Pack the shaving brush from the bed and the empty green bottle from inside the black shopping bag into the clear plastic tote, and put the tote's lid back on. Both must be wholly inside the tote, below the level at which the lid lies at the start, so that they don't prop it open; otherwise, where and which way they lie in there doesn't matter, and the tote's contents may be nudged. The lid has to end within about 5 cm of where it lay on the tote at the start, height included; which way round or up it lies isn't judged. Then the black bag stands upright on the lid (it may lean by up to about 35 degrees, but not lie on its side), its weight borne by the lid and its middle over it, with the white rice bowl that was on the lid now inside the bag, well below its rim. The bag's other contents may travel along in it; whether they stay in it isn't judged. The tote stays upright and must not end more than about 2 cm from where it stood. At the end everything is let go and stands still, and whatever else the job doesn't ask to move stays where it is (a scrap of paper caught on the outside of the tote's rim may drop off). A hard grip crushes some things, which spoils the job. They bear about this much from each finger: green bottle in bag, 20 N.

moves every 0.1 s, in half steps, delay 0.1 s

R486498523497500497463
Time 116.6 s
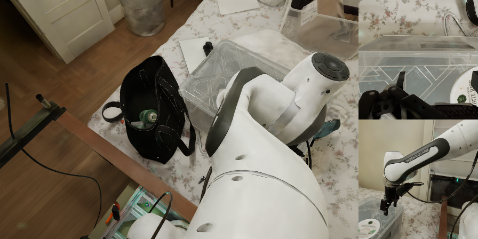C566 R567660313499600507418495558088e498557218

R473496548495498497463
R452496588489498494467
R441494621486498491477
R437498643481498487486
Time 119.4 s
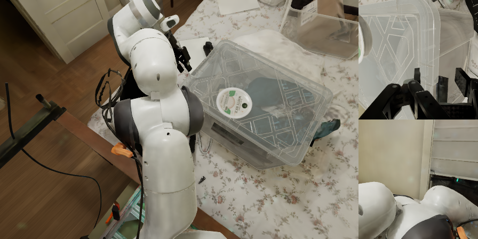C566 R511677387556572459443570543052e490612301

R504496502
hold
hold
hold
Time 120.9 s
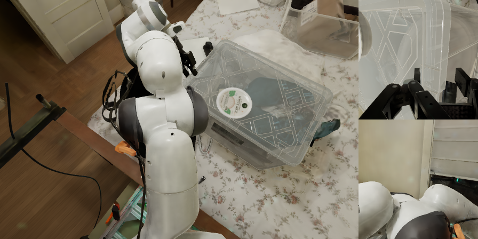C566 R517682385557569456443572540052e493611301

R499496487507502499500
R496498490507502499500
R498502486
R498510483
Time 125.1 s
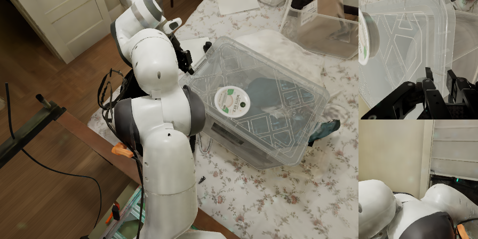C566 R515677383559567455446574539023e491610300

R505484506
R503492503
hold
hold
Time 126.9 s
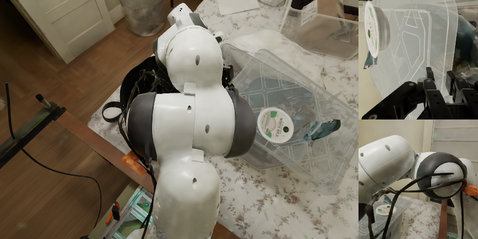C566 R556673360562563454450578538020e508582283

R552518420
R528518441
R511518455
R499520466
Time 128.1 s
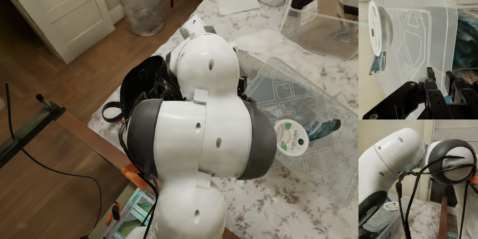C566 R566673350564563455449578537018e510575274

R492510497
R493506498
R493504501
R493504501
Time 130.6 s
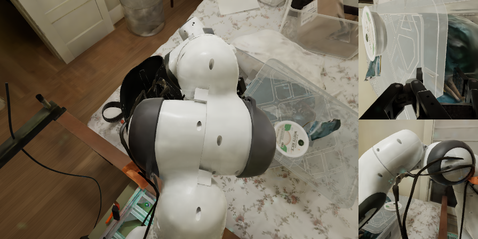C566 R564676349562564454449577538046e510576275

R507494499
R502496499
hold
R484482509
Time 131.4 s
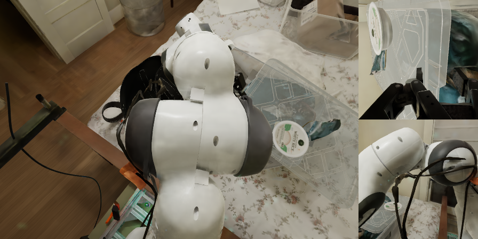C566 R561671352564562455451578538046e508575275

R382470523557522492500
R378496498576532492500
R381516479588536494500
R384526458592538502500
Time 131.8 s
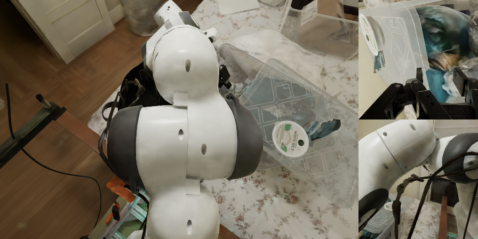C566 R546665359566568467459568561046e504572270

R386526443593538506500
R381518428591538516500
R375510421589538523500
R370498412583534534500
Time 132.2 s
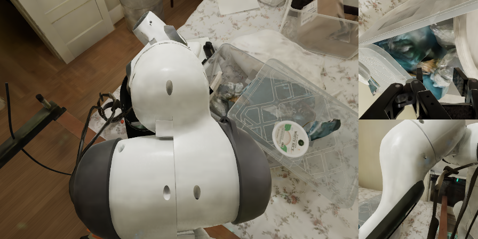C566 R532667357563577487471539587046e501564258

R366488408580532539500
R363478402572528546500
R361470399568524550500
R361464399560520554500
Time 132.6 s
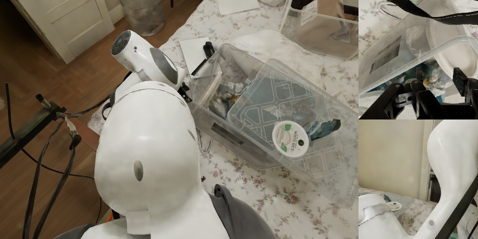C566 R509666348547587514482494598046e498558232

R363462402556518555500
R377466411546516553500
R390472423539516548500
R413486443528514542500
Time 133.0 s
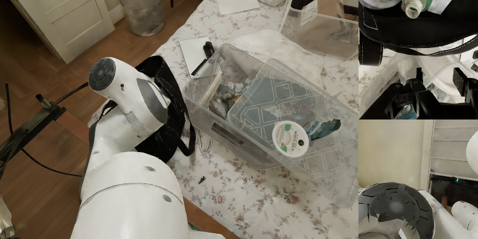C566 R488660337526590534492467594046e498559208

R429496461520514535500
R449516484509514529500
R459530502503516524500
R470556518495516515500
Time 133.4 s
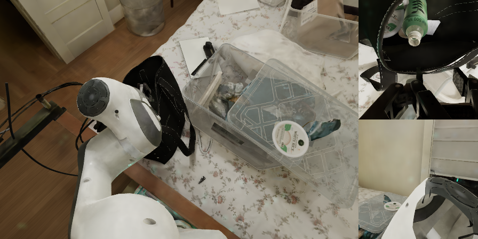C566 R479658332516590542499458591046e501561198

R475578530488516511500
R477586531488514508500
R478582535491514505500
R485556532495512504500
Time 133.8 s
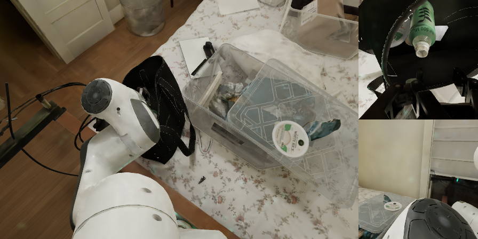C566 R475667333514592536505463593046e499559207

R491532526500510503500
R494512521503508503500
R497502518504508505500
R499500514505506503500
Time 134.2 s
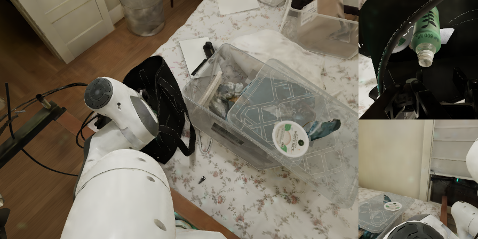C566 R474673335515593533506465594046e497558214

R498502513505506503500
R498502510503506503500
R500504506
R500504503
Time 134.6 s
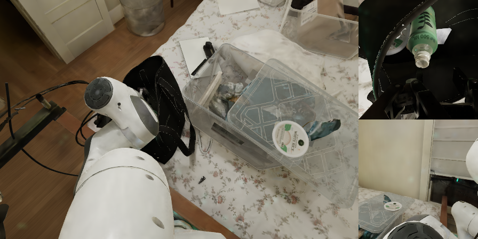C566 R474673336514593535508464593046e496558215

R500502503
hold
hold
hold
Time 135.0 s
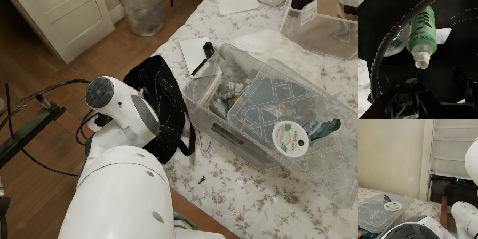C566 R474673336514593535510464593046e496557217

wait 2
R503516503494504502500
R505534506487510503500
R506550510480516504500
R508562512474518504500
R506564510471520504500
R504564507472522501500
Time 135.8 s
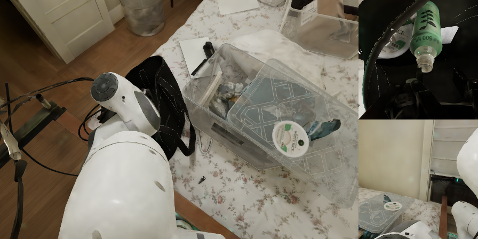C566 R475678337515594529514468594046e496557222

R504560505476526497500
R503556503482528495500
R503550500491530492500
R507544499498530489500
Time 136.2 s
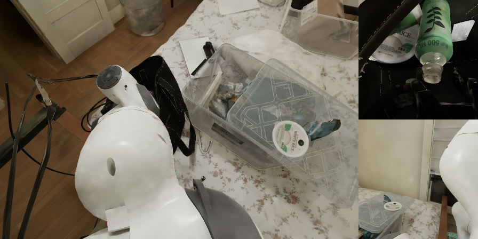C566 R475687339517597518525478594046e495558235

R509530498501522489500
R509514495499514490500
R507502496498508494500
R510496496498504494500
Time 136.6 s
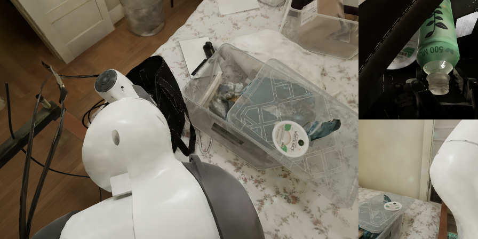C566 R475693339522596516536477590046e495559241

R510494496498502494500
R509496495498502494500
R509496495
R507498496
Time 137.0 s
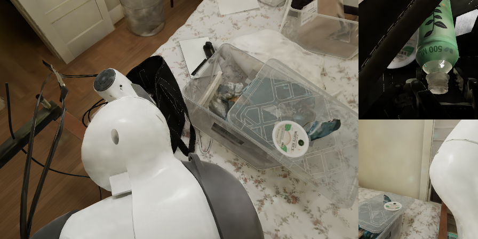C566 R475693339523596515537477590046e495559242

R506498498
R503500497
hold
hold
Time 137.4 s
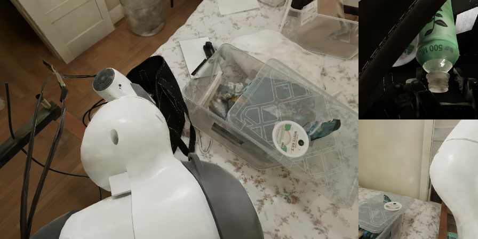C566 R476693339524596514537477590046e495559242

R506496498500498497500
R512494495503496495500
R510494494503496495500
R509494495
R509496492
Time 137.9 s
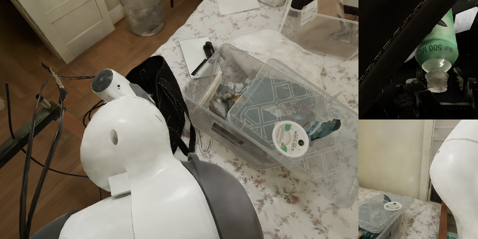C566 R476692339526595515535476590046e495559242

R509496492
R509496492
R508496491
R508496491
R508496491
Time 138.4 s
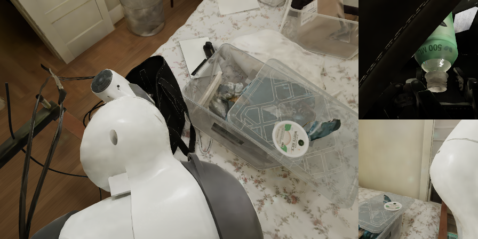C566 R476692339526595516534475591046e495559241

R506498492
R506498495
R503500497
hold
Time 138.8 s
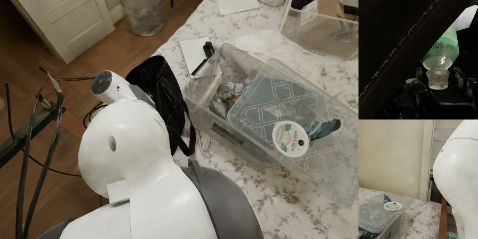C566 R477692338527595516534475590046e495559240

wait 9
R498504501
R500506503
R500506503
R500506503
R500506503
R498506501
R497506503
R497506503
R497506503
R497504503
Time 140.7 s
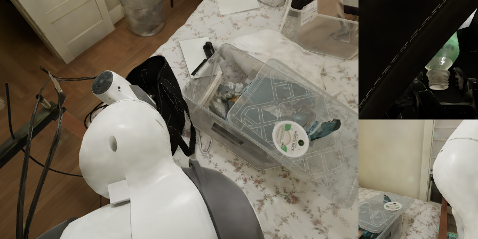C566 R478692338527595516535475590046e495559240

hold
hold
R498498504
R498496504
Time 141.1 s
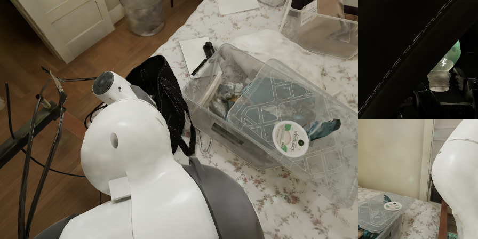C566 R478693338526595516535475591046e495559241

R498496504
R498496504
R498496504
R498496504
R498496504
R498496504
R497496503
R498496501
hold
hold
hold
R500496500
R500494500
R500496500
R502496499
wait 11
R502500496
R502500496
R500502494
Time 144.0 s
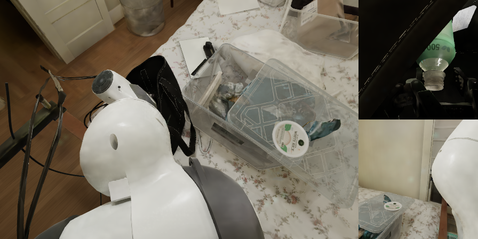C566 R477692339526595517535475590046e495559240

R501504492
R501504492
R501504492
R501504492
R501504492
R501504492
R499504493
R499504493
R499504493
R499504496
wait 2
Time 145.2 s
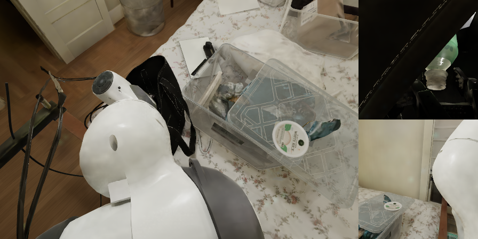C566 R478692338527595516535475590046e495559240

hold
R497500500501500502486
R497500500501500502486
R498500501501500502490
hold
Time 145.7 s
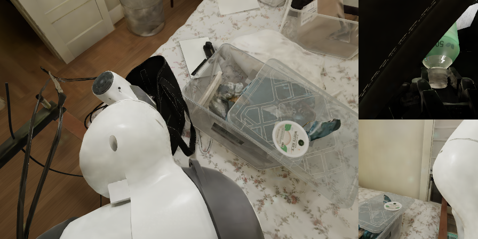C566 R478692337527595516535475590033e495559240

hold
R498500504
R498500504
R498500504
R498500504
R498500504
R498500504
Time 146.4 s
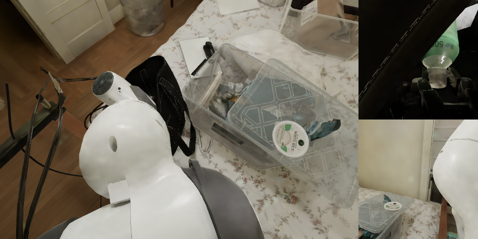C566 R478692337526595516535475590032e495559240

R500500503
hold
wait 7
R501500502499500498507
R501500502499500498507
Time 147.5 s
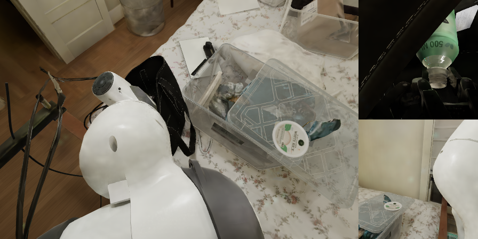C566 R477692338526595516535475590034e495559240

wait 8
R503502500
R502506499
R502506499
R502506499
R502506499
R502506499
R502506499
R500504500
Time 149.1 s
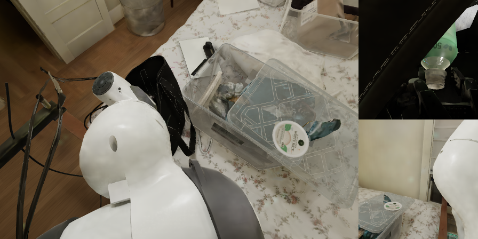C566 R477692338526595516535475590040e495559240

hold
hold
hold
hold
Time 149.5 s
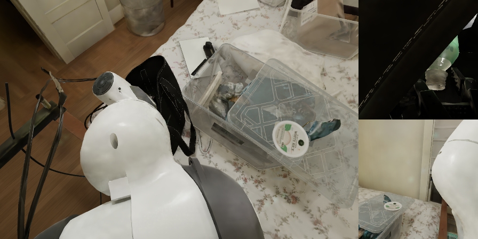C566 R478693337526595516534476591040e495559241

hold
R503502497500502494500
R507504496498504489500
R505504496498504491500
R500504494498504494500
R498504494
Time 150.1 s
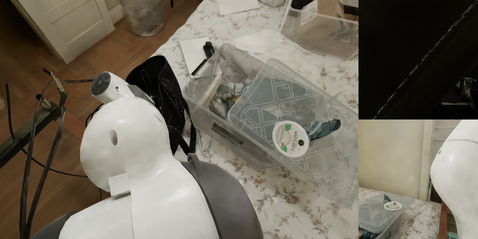C566 R479693338530594515534475590040e495559242

R499502493
R499502493
R499502493
R499502493
R499502493
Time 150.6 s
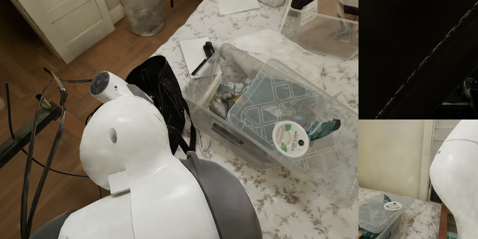C566 R479693338531594515534475590040e495559242

R499502493
R499502493
R500502494
R500502494
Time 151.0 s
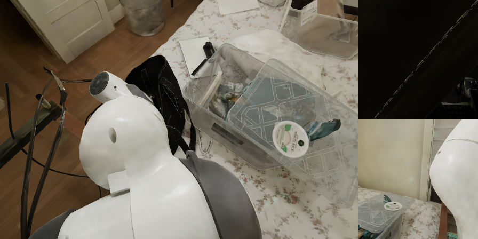C566 R478693338531594515535474590040e494559242

R500502494
R502502496
R503502497
R503502497
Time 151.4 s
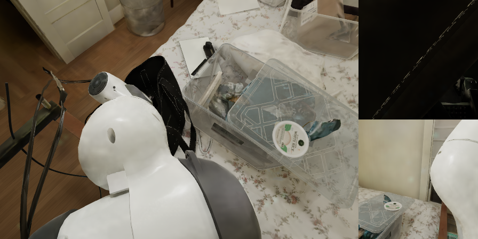C566 R478693337531594514535474590040e494559242

R503502497
R503502497500500500493
R503502497500500500493
R503502497500498500495
R497498505
R497496505
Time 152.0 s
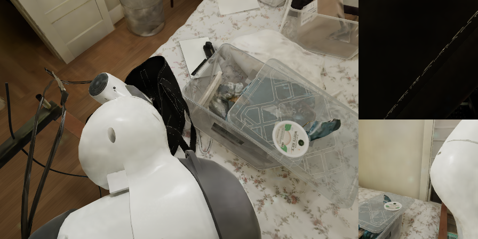C566 R479694336532594513535475590032e494559242

R497496505
R497496505
R497496505
R497496505
R497496505
R495488510502494506500
R493480514502492509500
R489464518503484513500
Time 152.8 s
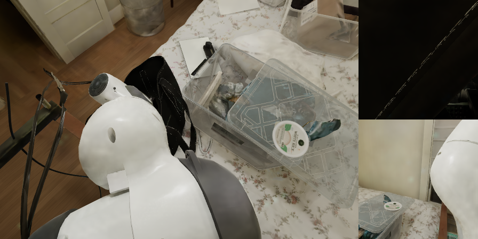C566 R478694337531594514534475591032e494559242

R483450517502478517500
R486456512502482514500
R493466504501490510500
R492482497501496507500
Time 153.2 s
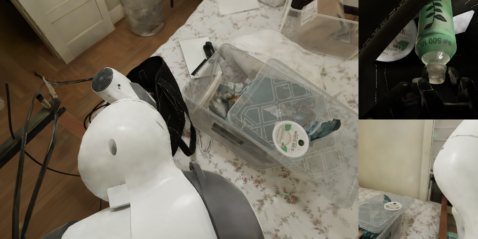C566 R477689340525595518526476593032e495558239

R489494494500498506500
R490498495
R489498496
R492498497
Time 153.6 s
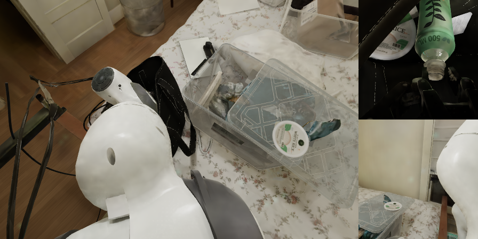C566 R477688340524595519525476594032e495558237

R493496498
R494498500
R496498498
hold
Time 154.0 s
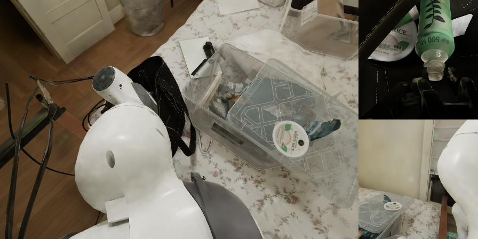C566 R477687339523596518525476594032e495558236

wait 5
R497500500500500500508
R498500501500502500508
R500500500500502500506
hold
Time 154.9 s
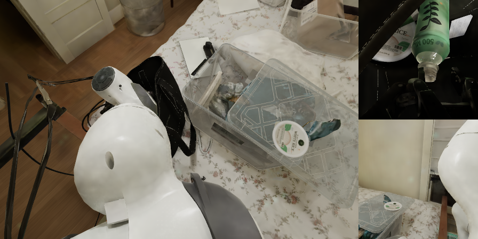C566 R476687339522596518525476594041e495558236

hold
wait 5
R498512504507502499500
R497526505513504497500
R500536506514504495500
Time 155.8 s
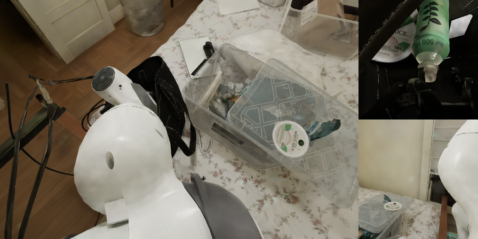C566 R476687339523596519527475593041e495558236

R502546509514502495500
R504546507509500498500
R504542507
R502540506
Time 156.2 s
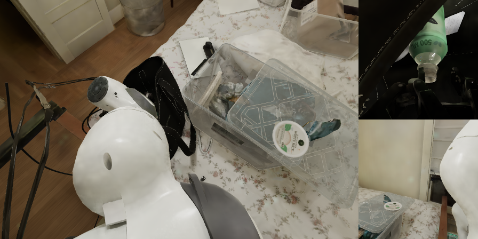C566 R476689339526593525528468591041e495558236

R502532509
R501520513
R501512513
R501508513
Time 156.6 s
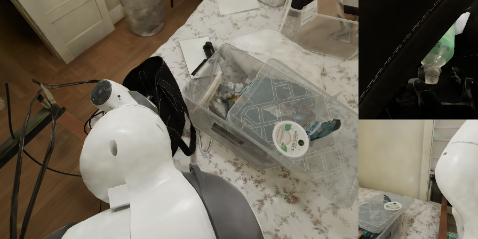C566 R476692339525594524528469591041e495558239

R501504510
R498502507
R497500505
R497498505
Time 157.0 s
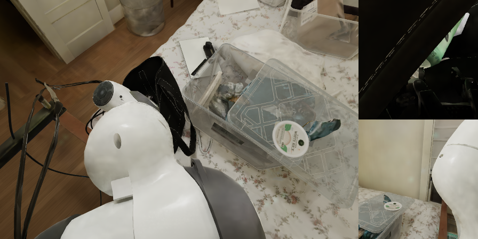C566 R477694340525593525527468591041e495559240

hold
hold
hold
hold
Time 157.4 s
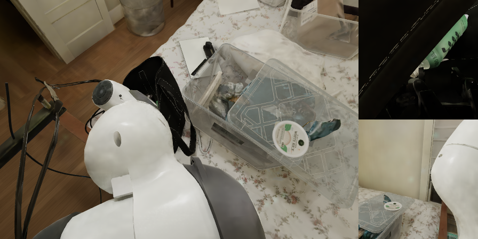C566 R476693341525593526527468591041e495559241

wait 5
R500486500498494501500
R497472503498490504500
R494458505495476510500
R491446508495466515500
R491436511496456520500
R492432509496450522500
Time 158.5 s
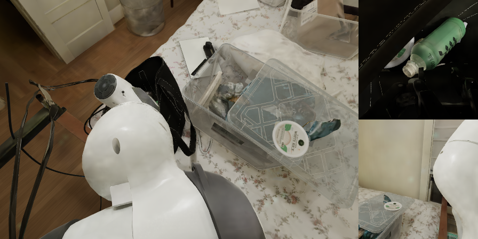C566 R475691342521595525521471593041e495558239

R493430504496448522500
R490430498497446524500
R490426495497448524500
R492422491496450522500
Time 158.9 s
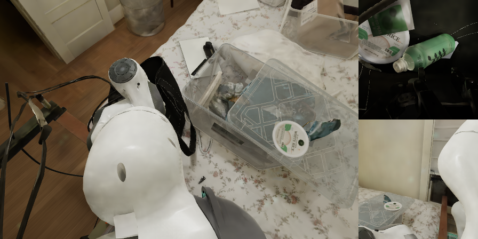C566 R474682345505597524501476597041e497558233

R499416487492448521500
R501410486490446519500
R511402488490436516500
R516398488492428512500
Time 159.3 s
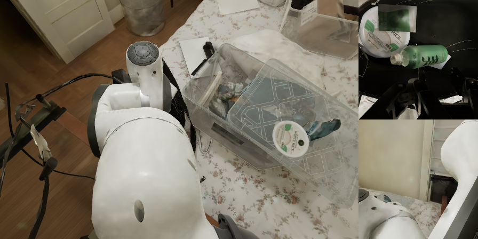C566 R475670346490598519476479595041e500557227

R526400490492412507500
R532404494494398502500
R528424499493390501500
R522442504491386502500
